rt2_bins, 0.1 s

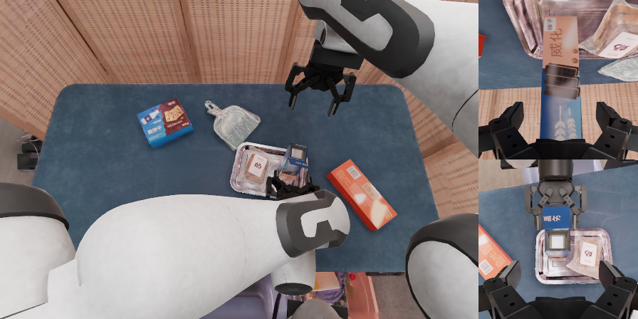R 509 -136 317, -50 5 -87, 8 100 1, 84. L 394 -132 148, 85 -6 -52, 7 100 0, 78. Camera 161 2 839, 35 3 -93, 12 -99 1

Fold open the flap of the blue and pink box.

0 128 128 129 128 128 128 1 125 128 131 128 128 128 20
